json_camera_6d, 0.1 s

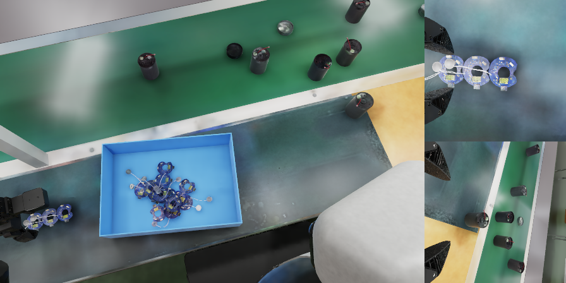R 565 -10 798, -48 -41 78, 81 -54 21, 92. L -519 235 914, 0 33 94, 34 89 -31, 52. Camera 966, 0 -34 -94
{"right": {"position": [0.565, -0.010, 0.798], "rotation": [-0.335, -0.733, -0.593, 0.814, -0.542, 0.211], "gripper": 0.092}, "left": {"position": [-0.519, 0.235, 0.914], "rotation": [0.942, -0.317, 0.112, 0.336, 0.888, -0.315], "gripper": 0.052}}

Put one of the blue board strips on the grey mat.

{"right": {"position": [0.565, -0.010, 0.798], "rotation": [-0.335, -0.733, -0.593, 0.814, -0.542, 0.211], "gripper": 0.092}, "left": {"position": [-0.516, 0.235, 0.917], "rotation": [0.942, -0.317, 0.112, 0.336, 0.887, -0.315], "gripper": 0.037}}
